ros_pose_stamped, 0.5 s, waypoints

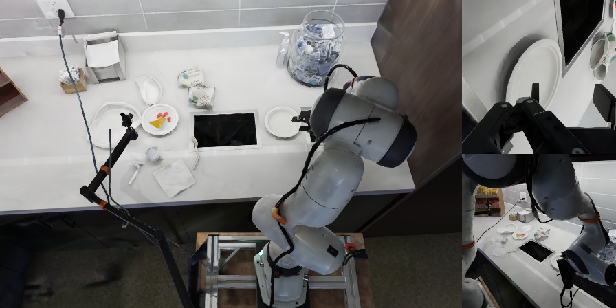R 486 -83 89, 34 74 -58, 17 56 81, 60. Camera -231 168 1257, 45 0 -89, 1 -100 0
pose: {position: {x: 0.4857, y: -0.0834, z: 0.0885}, orientation: {x: 0.152, y: 0.877, z: 0.442, w: 0.115}}
gripper: {position: 0.0603}

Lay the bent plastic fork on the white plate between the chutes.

pose: {position: {x: 0.4484, y: 0.0922, z: 0.0829}, orientation: {x: -0.084, y: 0.974, z: 0.205, w: 0.055}}
gripper: {position: 0.0616}
